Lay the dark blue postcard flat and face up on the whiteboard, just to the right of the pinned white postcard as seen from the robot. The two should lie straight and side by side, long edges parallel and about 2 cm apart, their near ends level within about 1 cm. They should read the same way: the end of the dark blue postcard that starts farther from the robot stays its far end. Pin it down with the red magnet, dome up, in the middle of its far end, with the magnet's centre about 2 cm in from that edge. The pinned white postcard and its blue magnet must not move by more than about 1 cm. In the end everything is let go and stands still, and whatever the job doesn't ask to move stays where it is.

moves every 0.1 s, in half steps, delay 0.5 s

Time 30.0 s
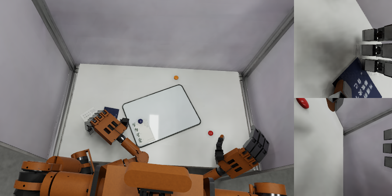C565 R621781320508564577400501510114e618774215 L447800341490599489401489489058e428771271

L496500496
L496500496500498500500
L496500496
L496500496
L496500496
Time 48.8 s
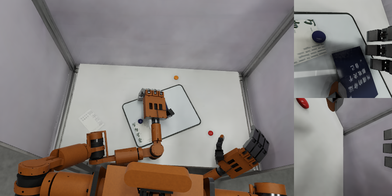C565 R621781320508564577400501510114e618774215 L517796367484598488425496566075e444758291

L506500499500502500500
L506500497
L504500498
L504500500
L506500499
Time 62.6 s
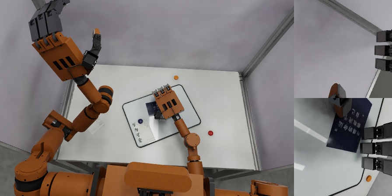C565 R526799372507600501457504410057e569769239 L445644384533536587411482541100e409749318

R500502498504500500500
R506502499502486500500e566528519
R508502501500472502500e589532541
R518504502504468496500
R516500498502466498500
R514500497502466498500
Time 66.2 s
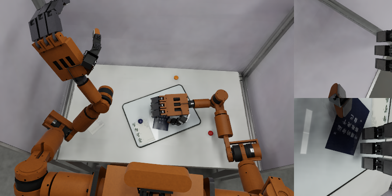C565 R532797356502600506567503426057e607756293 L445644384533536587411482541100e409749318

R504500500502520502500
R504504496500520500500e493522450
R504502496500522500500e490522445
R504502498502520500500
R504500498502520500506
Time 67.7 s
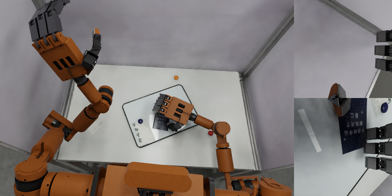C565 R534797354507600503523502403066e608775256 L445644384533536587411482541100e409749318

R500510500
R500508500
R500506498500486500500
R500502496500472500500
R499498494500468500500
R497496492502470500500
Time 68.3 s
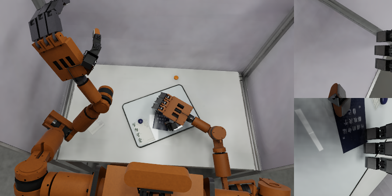C565 R533798356507600503511502401066e605776252 L445644384533536587411482541100e409749318

R497496488502470502500
R499498486500468502500
R499498486500468500500
R497498486502470500500
R497496494502482500500
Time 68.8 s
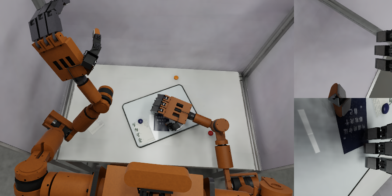C565 R532799354506600504530502404066e608774261 L445644384533536587411482541100e409749318

R499498494500486500500
R499500488500482500500
R497498488500480500500
R497498494500488500500
hold
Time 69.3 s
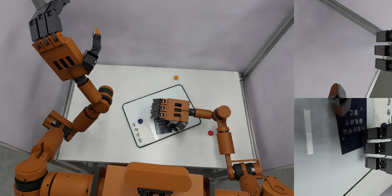C565 R532799351504600505554502416066e610768276 L445644384533536587411482541100e409749318

R500488502
R500476500
R500472500
R500472502
R502484502
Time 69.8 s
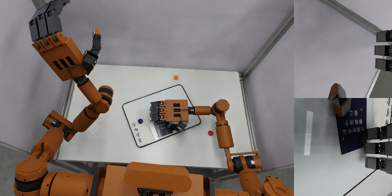C565 R532799349504600505565501424066e610764282 L445644384533536587411482541100e409749318

hold
hold
hold
R502508502502506500500
R502512504502510500500
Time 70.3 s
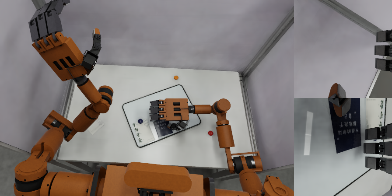C565 R531794348504600505565501424066e610764282 L445644384533536587411482541100e409749318

R502514502500510500500
R502512502500508502500
R502510502500508500500
R502510502500508500500
R502508502
R502506500
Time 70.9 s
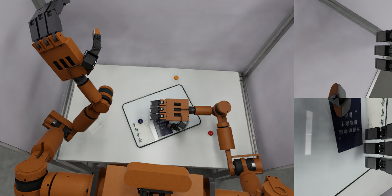C565 R532795348504600506562502421066e611766280 L445644384533536587411482541100e409749318

R500506500
R500506500
R500506500
R500506500
R500504500
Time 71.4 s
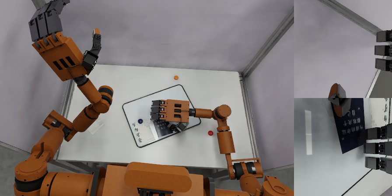C565 R532797348504600506557502418066e611768276 L445644384533536587411482541100e409749318

R500504500
hold
R500502498500498500500
R498502496500494500500
R498500496500492500500
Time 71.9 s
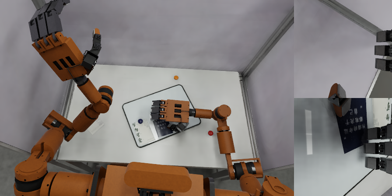C565 R533799349505600506557502418066e611768276 L445644384533536587411482541100e409749318

R498500496500494500500
R498500496500494500500
R498500496500494500500
R498500496500494500500
R498500496500494500500
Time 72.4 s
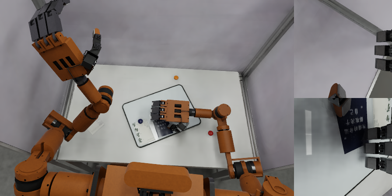C565 R533799349504600506559502419066e611767277 L445644384533536587411482541100e409749318

hold
hold
hold
hold
R500494500
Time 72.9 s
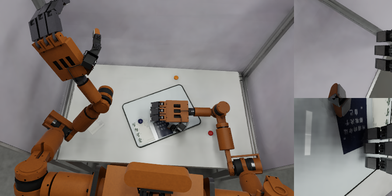C565 R532799348504600505563502422066e610766280 L445644384533536587411482541100e409749318

R500488500
R500482500
R500478500
R512484497502512500500
R523492494502526500500
R518498496500520500500
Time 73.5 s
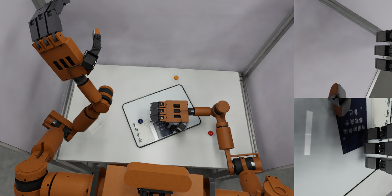C565 R532799347504600506564502423066e610766280 L445644384533536587411482541100e409749318

R517500494500520500500
R523498492500528500500
R517500494500520500500
R517500494502520500500
R523496492500528502500
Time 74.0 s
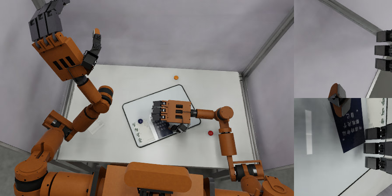C565 R534795346504600506556502417066e613769272 L445644384533536587411482541100e409749318

R516496494500518502500
R515502490500518500494
R523496492500528500494
R518496496502520500500
R517500494502520500500
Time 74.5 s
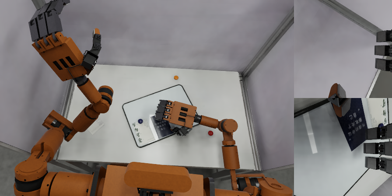C565 R538794345505600506540503408066e615774259 L445644384533536587411482541100e409749318

R523496492500528500500
R525498493500522500500
R527506493500512500500
R527502493500508500500
R527502493500508500500
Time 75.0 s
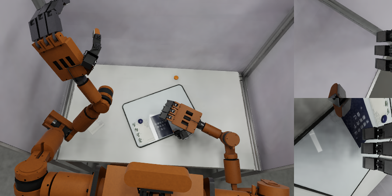C565 R543793343506600505518504402059e614777242 L445644384533536587411482541100e409749318

R528502495500508500500
R528502495500508500500
R524502496500506500500
R523502494500506500495
R525502493500508500495
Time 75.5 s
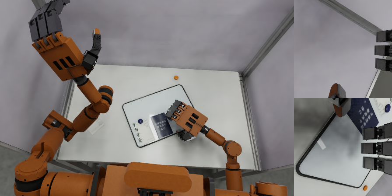C565 R550793341506600504503504400059e614777232 L445644384533536587411482541100e409749318

R528502495500508500500
R528502495500508500500
R528502495500510500500
R525502493500508500500
R521502494500506500500
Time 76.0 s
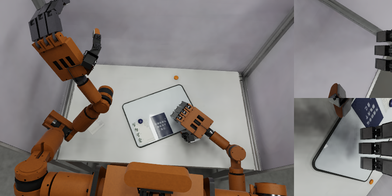C565 R557793340507600504497504400054e615776226 L445644384533536587411482541100e409749318

R524502496500508500500
R526502495500508500500
R528502495500508500500
R528502495500508500500
R527502493500508500500
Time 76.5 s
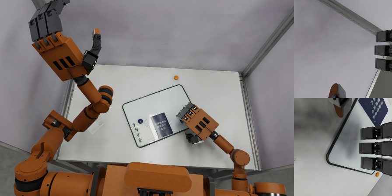C565 R564794338507600504489505401054e616775220 L445644384533536587411482541100e409749318

R527502493500508502500
R522502496500506502500
R522502496500506500500
R526502495502508500500
R528502495502508500500
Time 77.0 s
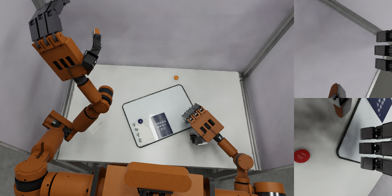C565 R571794337507600503482505402054e616773215 L445644384533536587411482541100e409749318

R525502493500508500500
R525502493500508500500
R528502495500508500500
R524502496500506500500
R522502496500506500495
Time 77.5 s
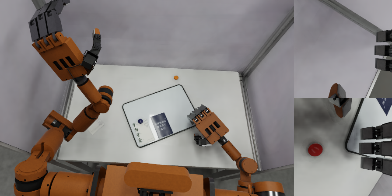C565 R577794336507600504476506403054e616772210 L445644384533536587411482541100e409749318

R524502496500508500495e486496485
R528500495500508500500
R525500493500508502500
R522502496500508500500
R520502496
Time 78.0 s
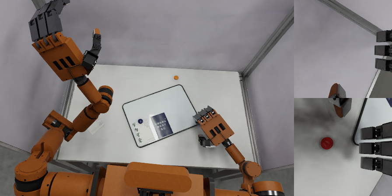C565 R584795335508600504468506405050e616770206 L445644384533536587411482541100e409749318

R518502496500504500500
R516502496500506500500
R510500497
R510500499
R512502501
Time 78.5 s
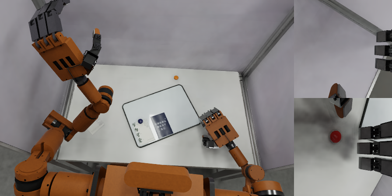C565 R591795334508600503462506408048e614768202 L445644384533536587411482541100e409749318

R510502501502500500500
R510502501
R508502501
R508500501
R508500501
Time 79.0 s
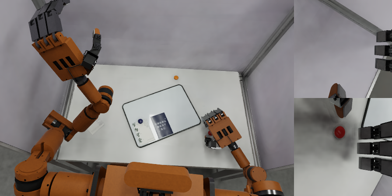C565 R594795333508600503459506409048e613768201 L445644384533536587411482541100e409749318

R508502499
R506502499502500500500
R506502501
hold
R504500500
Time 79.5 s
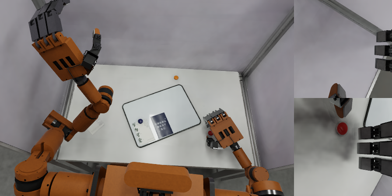C565 R597796333508600504459507409048e614768201 L445644384533536587411482541100e409749318

R504500500
R504500500
R506500499
R506502501
R504502502
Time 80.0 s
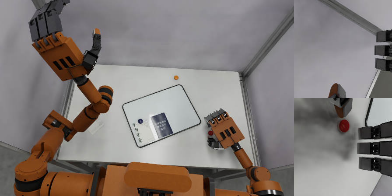C565 R599796333509600505459508409048e615768201 L445644384533536587411482541100e409749318

R504502500
R504500500
R504500502
hold
hold
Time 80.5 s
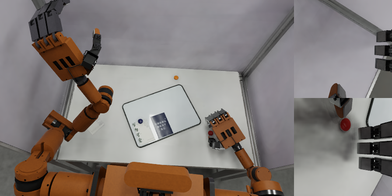C565 R600797333508600504459508409048e615768202 L445644384533536587411482541100e409749318

hold
hold
hold
R498504500
R498506502
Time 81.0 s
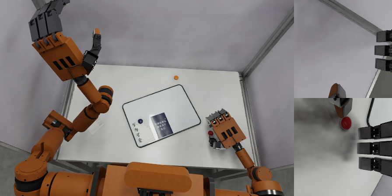C565 R601797333509600505459508409048e616768202 L445644384533536587411482541100e409749318

R496506504
R496506504
R496504502
R498504502
R498504502
R498504502
R498504502
R498504502
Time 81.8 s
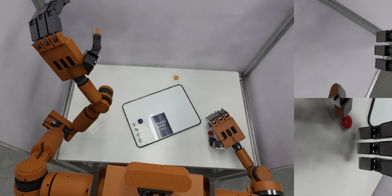C565 R601798334509600505459508409048e615768203 L445644384533536587411482541100e409749318

R498504500
R498504500
R500506500
R500506500
R500504500
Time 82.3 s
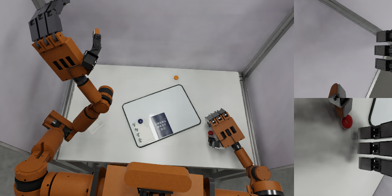C565 R600799335509600505459508409048e615769203 L445644384533536587411482541100e409749318

R500504500
R498504500
hold
hold
hold
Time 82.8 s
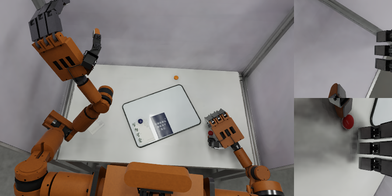C565 R600801335509600505459508409048e614769203 L445644384533536587411482541100e409749318

hold
R500504500502500500493
R498504502502500500493
R496502502500500500496
R500504500500500500494
R500504500500500500496
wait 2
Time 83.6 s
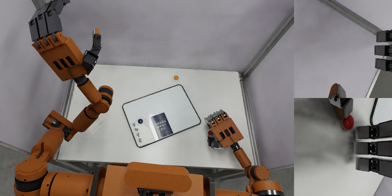C565 R600801335509599505459508409040e614769204 L445644384533536587411482541100e409749318

hold
R500498500
R502494500
R500490500
R500488500
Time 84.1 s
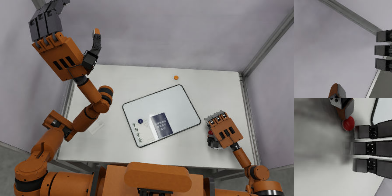C565 R599802335508600505459508409028e614769204 L445644384533536587411482541100e409749318

R500482500
R500474500
R500480500
R500492500
hold
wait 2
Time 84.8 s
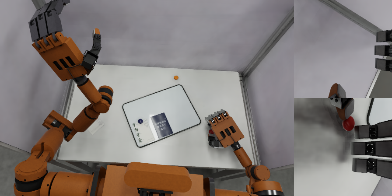C565 R599798335508599506459509409028e614769204 L445644384533536587411482541100e409749318

R490498503
R477496506500498500500
R473496509
R475496509500496500500
R475496507
R475496509502498500500
R475496509502498500500
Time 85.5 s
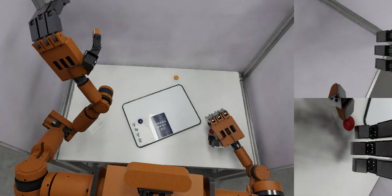C565 R598796335509599505459508409028e615769204 L445644384533536587411482541100e409749318

R475496507500496500500
R475498507
R475496509
R473496509500496500500
R473496509
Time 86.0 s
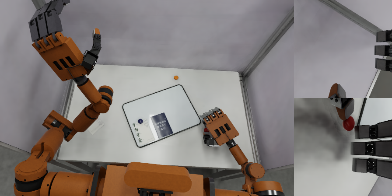C565 R591796337508599506462509408028e613770205 L445644384533536587411482541100e409749318

R475496509
R477496506500498500500
R477498506
R475498509500496500500
R473496509
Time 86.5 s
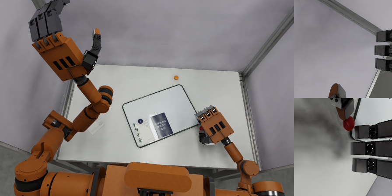C565 R584794339508599506464509407028e612771208 L445644384533536587411482541100e409749318

R473496509500496500500
R473498509
R473498509
R477498506500498500500
R477498506500496500500
